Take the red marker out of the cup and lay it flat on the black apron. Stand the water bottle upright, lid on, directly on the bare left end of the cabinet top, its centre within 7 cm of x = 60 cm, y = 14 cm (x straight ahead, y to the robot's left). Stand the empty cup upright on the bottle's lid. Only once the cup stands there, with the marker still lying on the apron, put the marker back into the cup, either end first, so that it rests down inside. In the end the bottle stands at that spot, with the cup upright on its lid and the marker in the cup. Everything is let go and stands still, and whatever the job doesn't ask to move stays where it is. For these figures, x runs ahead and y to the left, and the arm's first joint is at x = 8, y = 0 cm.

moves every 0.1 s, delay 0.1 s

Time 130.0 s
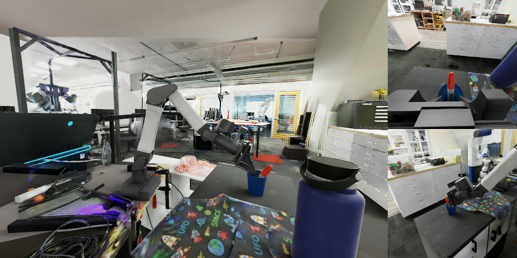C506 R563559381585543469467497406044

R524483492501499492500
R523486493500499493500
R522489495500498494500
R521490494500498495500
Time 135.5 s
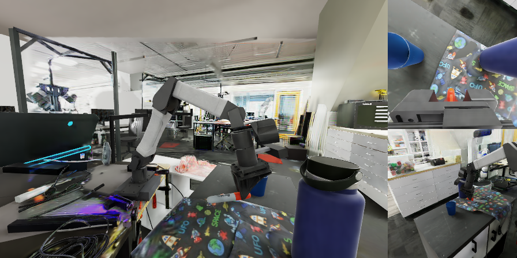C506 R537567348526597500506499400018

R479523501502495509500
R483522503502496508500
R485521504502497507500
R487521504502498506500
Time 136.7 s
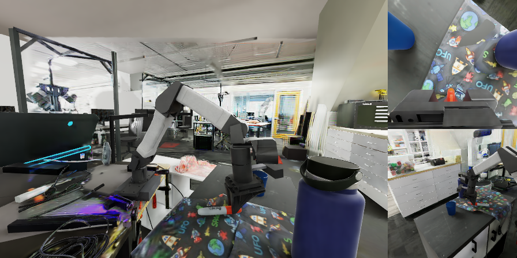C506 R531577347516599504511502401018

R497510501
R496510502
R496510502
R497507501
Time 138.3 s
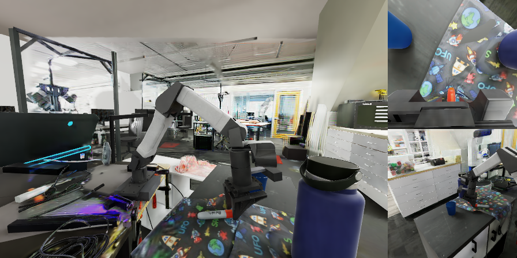C506 R531579347516599504511502401044

hold
R499498501
R499498501
R499498501
R500498501
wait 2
R501498499
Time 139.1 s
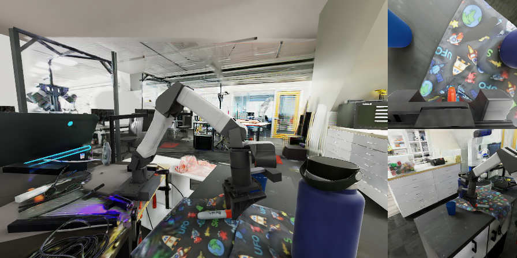C506 R530579348515599504511503401044

R502498499
R502487499
R502475499
R504463498497502497530
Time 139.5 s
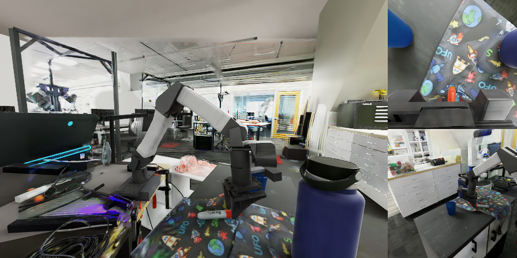C506 R530578348514599505511503401044

R504454498495504496530
R507453497492508492518
R511450494488512488500
R516451493484515485500
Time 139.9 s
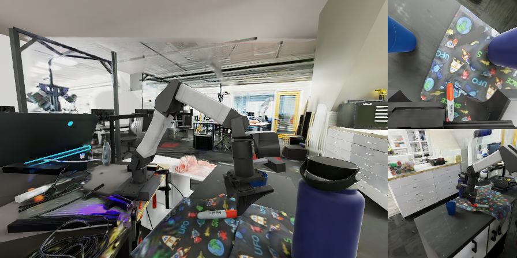C506 R532571346516599501507500400075

R520455492483516483500
R523459490481518481500
R524462488481518480500
R522463487481519480500
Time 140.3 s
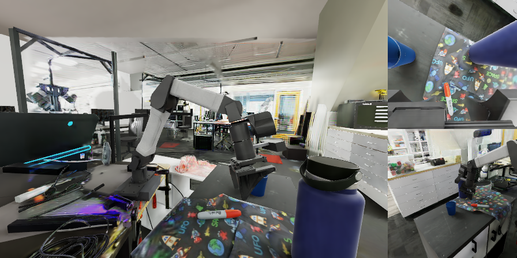C506 R536560345526595484494485401075

R522463487481519480500
R522462487481520479500
R521461487481520479500
R521460487481520478500
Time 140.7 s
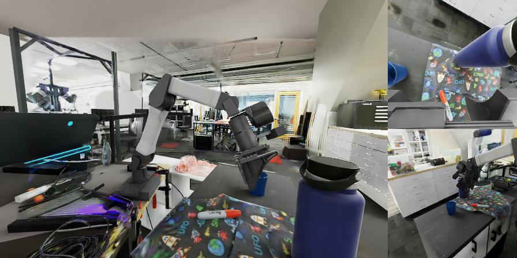C506 R541553342533587464476471407075

R520459487481519478500
R519458487481519478500
R519456487481519477500
R519454487480519477500
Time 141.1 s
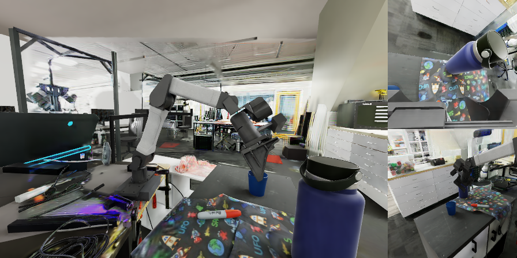C506 R547547340537575445458461418075

R520451487480520476500
R520450487480520476500
R522450487481519475500
R523453487481519475500
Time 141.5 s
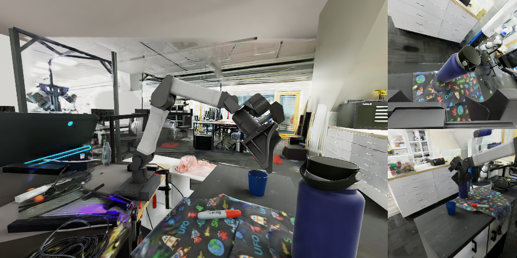C506 R551537338536558427440455434075

R522460488482519477500
R521466488482519479500
R520468489482519480500
R519471485484517481500
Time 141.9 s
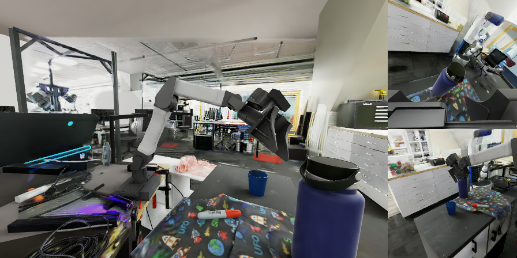C506 R557527334532538413423456453075

R517474483486515482500
R512479485490511485500
R508485485493507489500
R507489485495504492500
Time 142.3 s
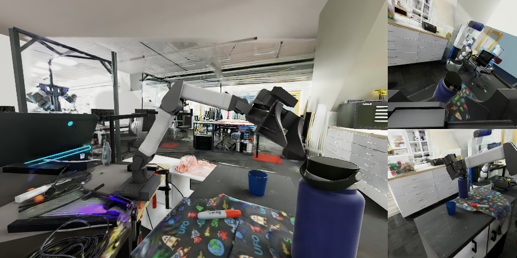C506 R562523331524524406414461468075

R507491485497503494500
R506493483497503494500
R504494483498502495500
R504496484498502496500
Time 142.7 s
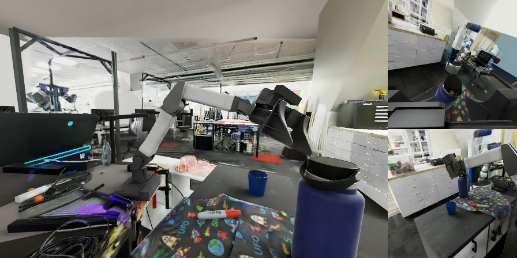C506 R563521328523521405412463470075

R505497486498501496500
R507497487498501496500
R505497490499500496500
R505496492499500495500
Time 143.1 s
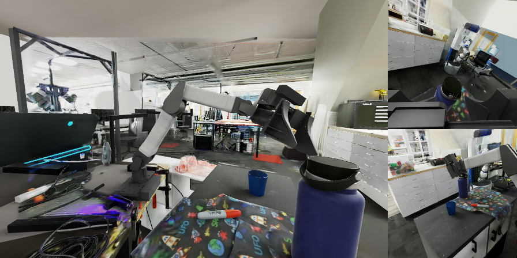C506 R563522326522520405412462472075

R504495494499500495500
R505495495499500495500
R504495495499500496500
R504496495499500496500
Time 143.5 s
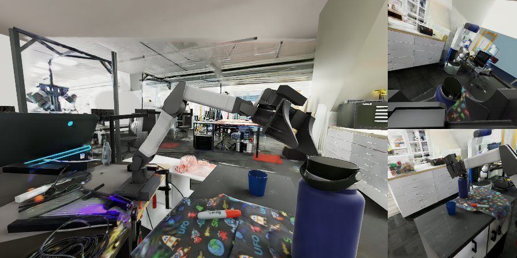C506 R563522325522520404411463472075

R504496495499500496500
R503498496
R502499498
R502500500
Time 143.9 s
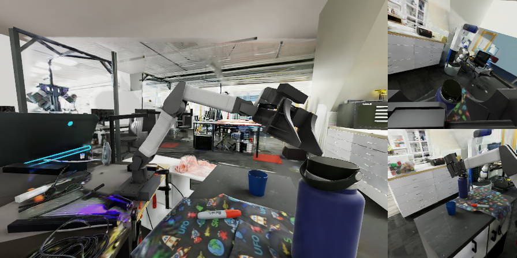C506 R564521324522518404410466473075

R502501501
R501502501
R501501501
hold
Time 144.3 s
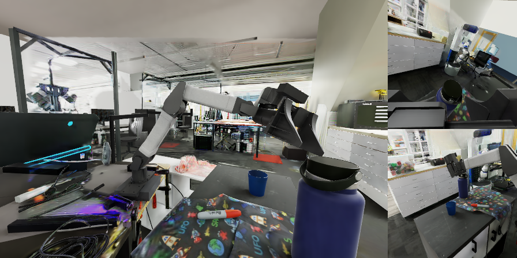C506 R564521323522518404410466473075

hold
R500502496
R501502490
R502504482
R502504475
R503503471
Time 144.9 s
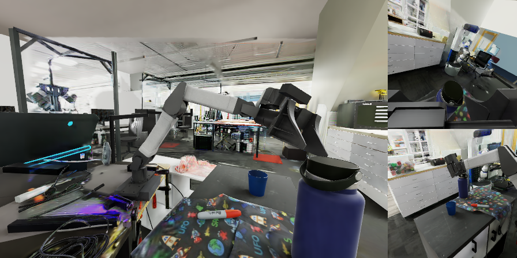C506 R565522321522519404410466472075

R504502472
R505501475
R504501479
R500500485
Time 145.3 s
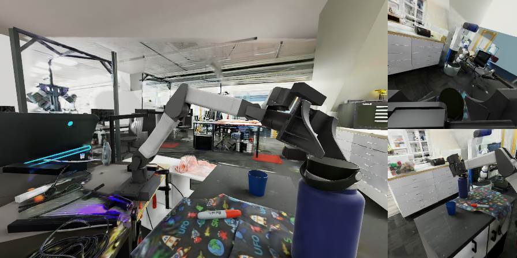C506 R566523311521519404410466474075

R496499489
R495500493501499497500
R493501495502499495500
R493503497503500491500
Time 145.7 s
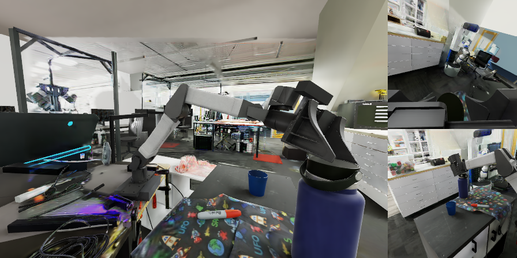C506 R566523307522518404410467473075

R492504499504500487500
R492499500504500483500
R492492501504501480500
R492490502504501481500
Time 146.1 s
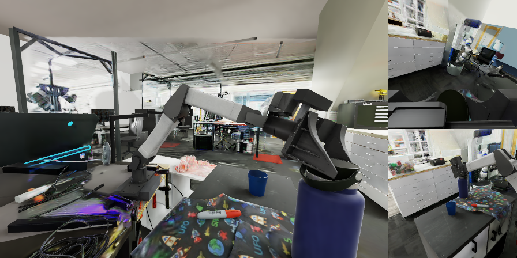C506 R566529307525520405408475471075

R493490503504501482500
R495491504503501484500
R495491504503501485500
R495488504502501488500
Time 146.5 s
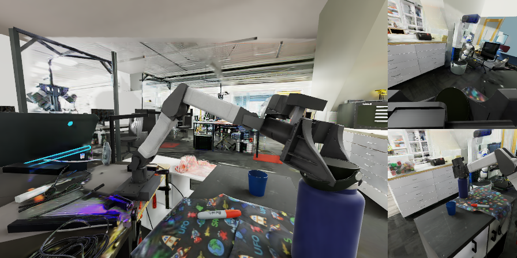C506 R566531307526521406405488471075

R494486504501501490500
R493484504501500492500
R493484504500500494500
R493484504500500495500
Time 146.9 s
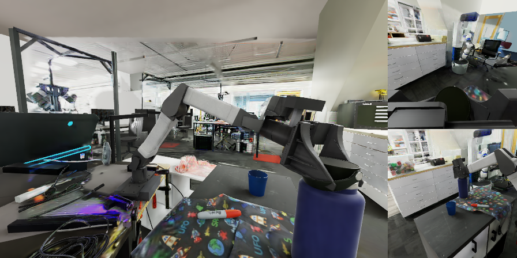C506 R566532307527521406404493471075

R493483503500500495500
R494483503500500495500
R495485502500501496500
R497491500
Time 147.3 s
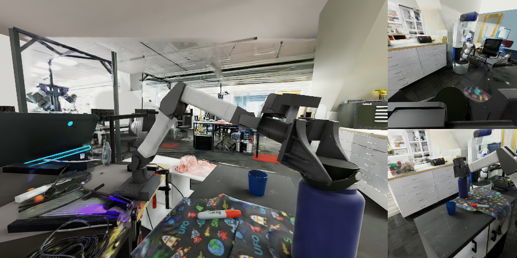C506 R565529307528520406404497471075

hold
R499506499
R499507499
R499507499
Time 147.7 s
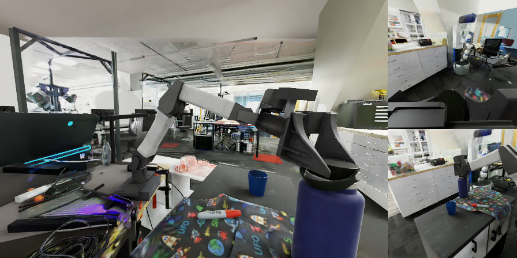C506 R565527308528519406404500471075

R499507499
R500506500
R500506500
R500506500
R500506500
R500506500
R500505500
R500505500
R500504500500500501460
R500504500500500501460
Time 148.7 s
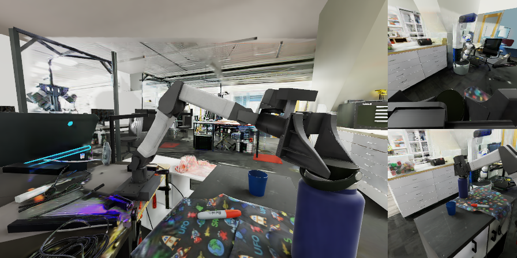C506 R565527308529519406404500471071

R499504499500500502460
R499503499500500502460
R499503499500500502460
R499503499
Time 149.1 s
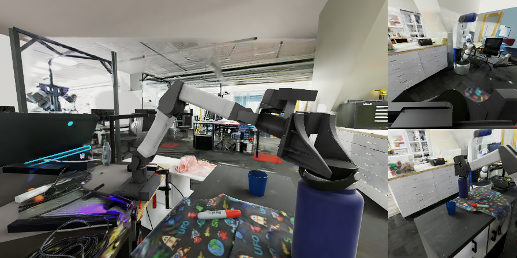C506 R565527308529519406404500470066

R500491499498500498490
R501479498497500495490
R502460498496500492490
R503440498495501490490
R503424503495499490490
R503425503494499488490
R504428502493499484490
R505416507493498482490
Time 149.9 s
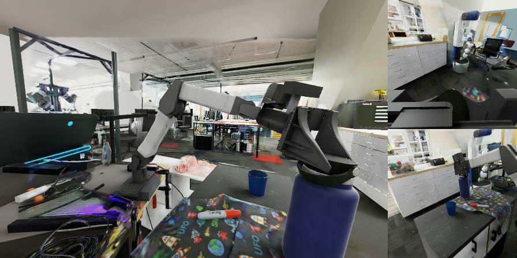C506 R565525308528524407405493469066

R506416507492498481490
R506415505491499479490
R506420503491499477490
R505424503491500478490
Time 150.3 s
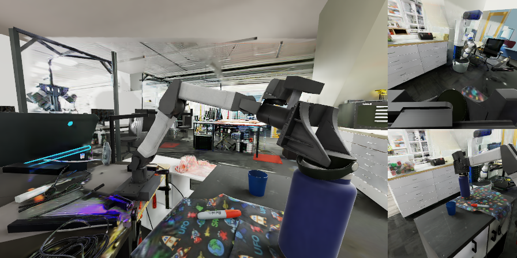C506 R565523309529526408406491468066

R505424503491500478490
R505423503491500478490
R504426502491500478490
R504427516492496480490
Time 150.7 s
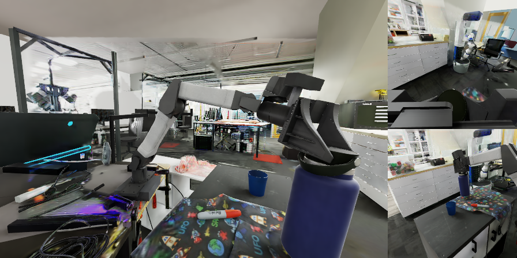C506 R565520308530524408406493467066

R503430530493491483490
R504437535494488485490
R506447541496485487490
R507462542497483490490
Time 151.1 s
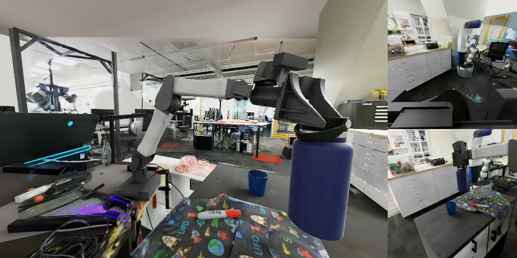C506 R566504316538517409408500461066

R509477538498484493490
R510483539499483495490
R511482541499482495490
R510480540499483494490
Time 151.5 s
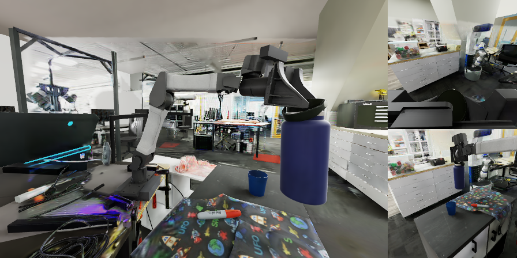C506 R567496327551515415414502448066

R507475543499482494490
R506473545499481494490
R505476542499482495490
R505479543499482496490
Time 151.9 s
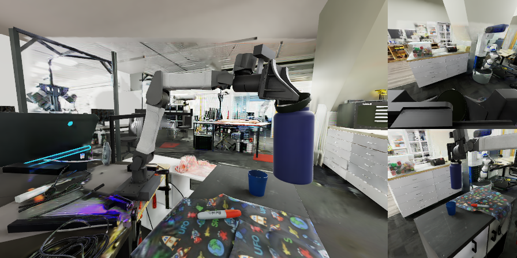C506 R569490340564514425424502435066

R506483545500481496490
R507488542500482497490
R507491545500481497490
R507491548500480497490
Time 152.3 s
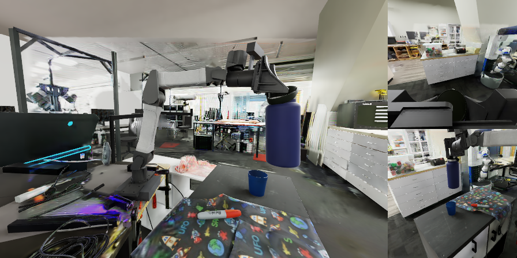C506 R569484352575513435434502425066

R507492545500482497490
R507492547500481496490
R506492549500480495490
R505493544500481495490
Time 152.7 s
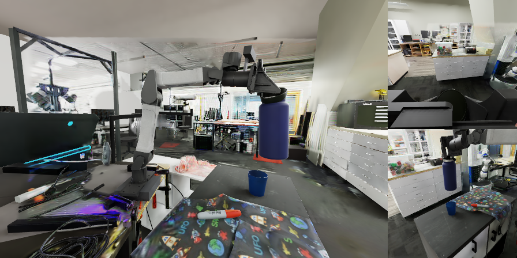C506 R570483365584514448447501415066

R506493547500481495490
R506493549500480494490
R506494547501481494490
R506496549501480494490
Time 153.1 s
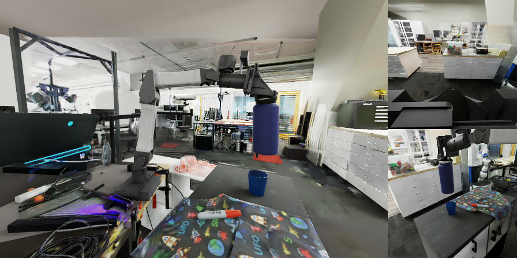C506 R571483377591515462462500408066

R507495550501479493490
R506495548501480493490
R506494550501480492490
R506492552502479491490
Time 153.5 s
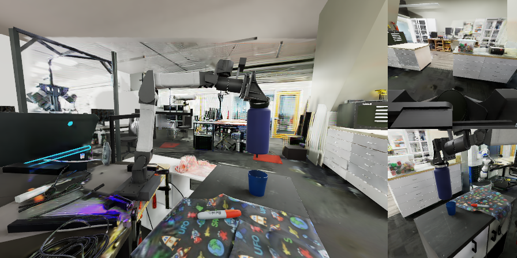C506 R572487391596518478478499402066

R505489549502481490490
R505494547502481489490
R505498545503482488490
R505496534503486487490
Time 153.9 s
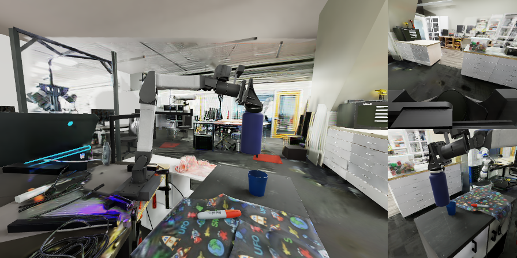C506 R572491404598521494495498400066

R505504526503489488490
R504509521503491487490
R504508516503492486490
R504511515504493486490
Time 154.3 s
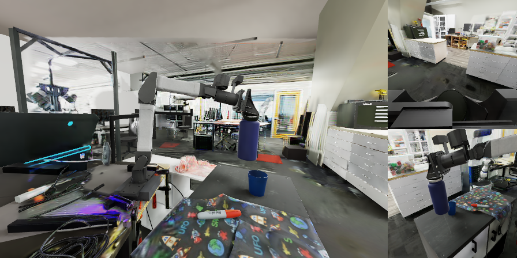C506 R571502410597523502503498400066

R504511514504494485490
R505503513505494484490
R504503512504495485490
R505502511504495485490
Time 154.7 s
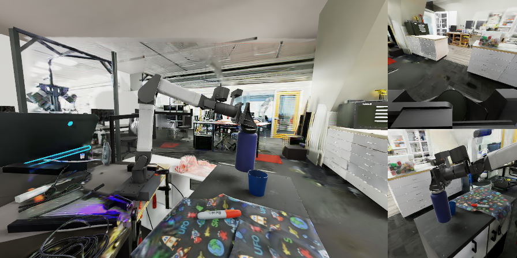C506 R571516411597525504505498400066

R506494511505496485490
R506497510504496488490
R505500510504496490490
R506498510503496490490
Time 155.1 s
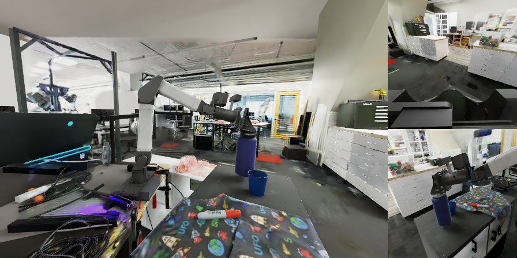C506 R570520411597522505505498400066

R505505510503496493490
R505509510503496495490
R505511510503496495490
R505509510503496495490
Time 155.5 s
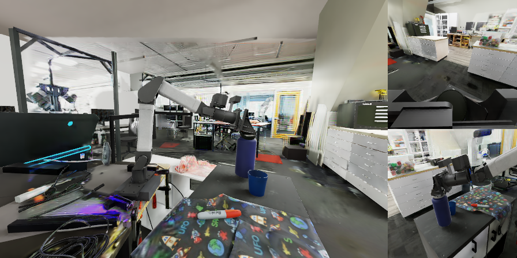C506 R570522411597522505505498400066

R505511510503496495490
R506511510503496495490
R506513510503496496490
R506514510502496496490
